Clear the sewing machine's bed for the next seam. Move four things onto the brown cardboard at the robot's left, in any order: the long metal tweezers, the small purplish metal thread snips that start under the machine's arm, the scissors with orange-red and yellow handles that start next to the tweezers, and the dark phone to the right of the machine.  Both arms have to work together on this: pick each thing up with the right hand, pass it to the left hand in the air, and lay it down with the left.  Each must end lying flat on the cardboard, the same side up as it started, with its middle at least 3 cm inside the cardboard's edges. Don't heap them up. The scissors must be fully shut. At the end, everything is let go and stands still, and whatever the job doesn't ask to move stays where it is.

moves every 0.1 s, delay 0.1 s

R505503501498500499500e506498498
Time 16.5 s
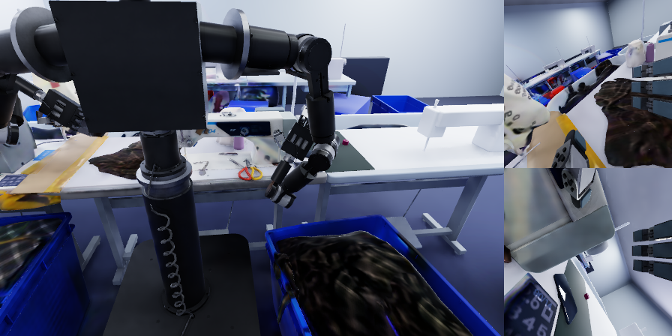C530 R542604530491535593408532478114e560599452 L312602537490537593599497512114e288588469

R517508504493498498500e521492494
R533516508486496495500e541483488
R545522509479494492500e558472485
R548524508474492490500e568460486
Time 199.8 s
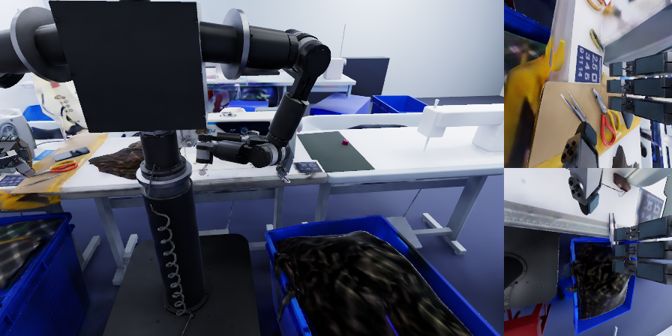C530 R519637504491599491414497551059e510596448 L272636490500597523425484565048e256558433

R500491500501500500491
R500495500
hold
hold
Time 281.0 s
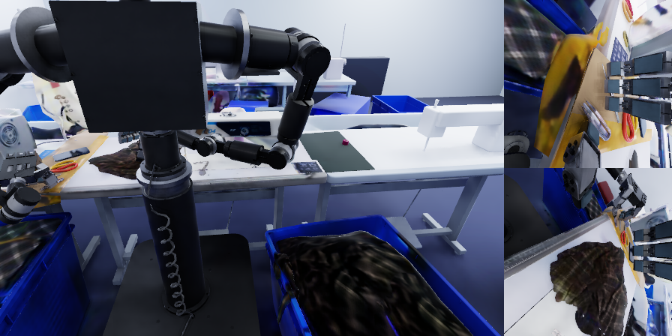C530 R388616493469594487544502410114e525602458 L291648483493597522410484541041e275577416

L500493500
L500488500500500500517
L500484500500500500517
L500477500501500500532
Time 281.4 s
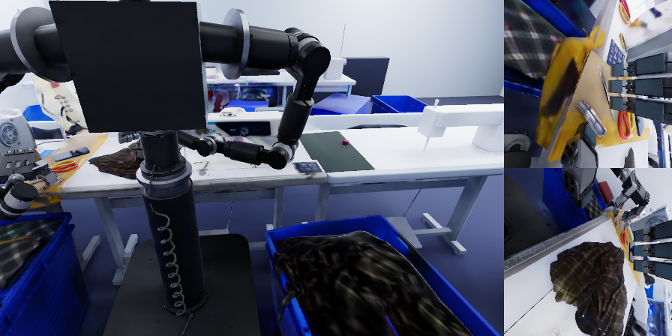C530 R388616493469594487544502410114e525602458 L291644483493597522410485541056e273575417

L500471500501500500527
L500467500500501499537
L500465500500501499528
L500467500500500500509
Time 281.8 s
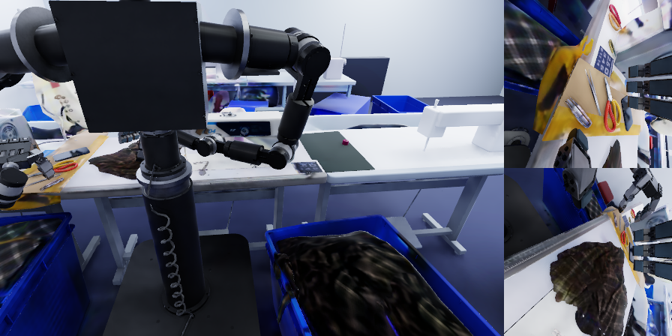C530 R388616493469594487544502410114e525602458 L291631483493597522410485541110e267569420

L500470500
L501483500
L500495500
hold
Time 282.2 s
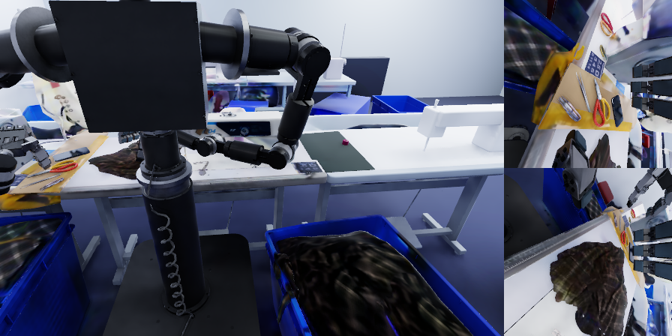C530 R388616493469594487544502410114e525602458 L291621483493597522410485541114e262565422

hold
hold
hold
hold
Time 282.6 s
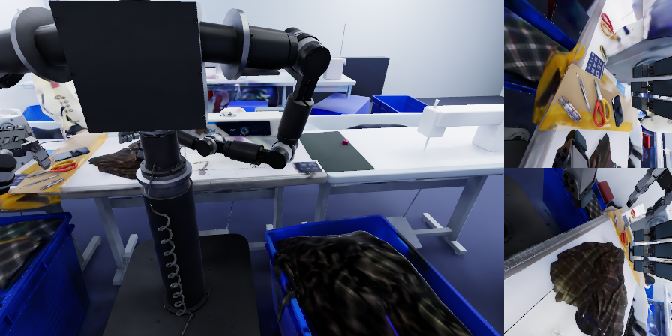C530 R388616493469594487544502410114e525602458 L291621483493597522410485541114e262565422

hold
hold
hold
hold
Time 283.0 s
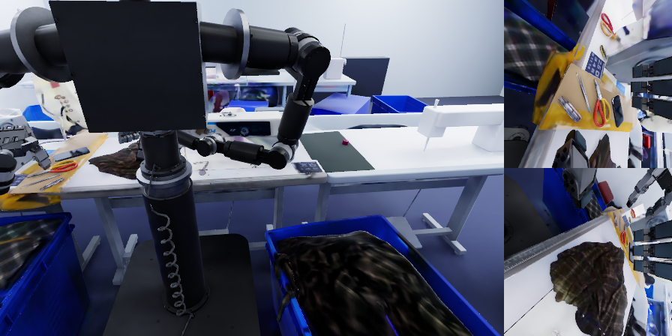C530 R388616493469594487544502410114e525602458 L291621483493597522410485541114e262565422

hold
hold
hold
hold
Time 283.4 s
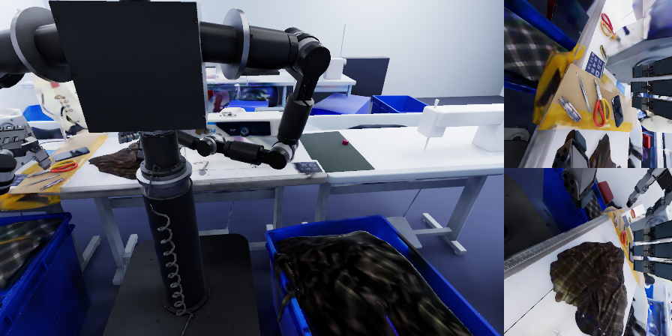C530 R388616493469594487544502410114e525602458 L291621483493597522410485541114e262565422

done
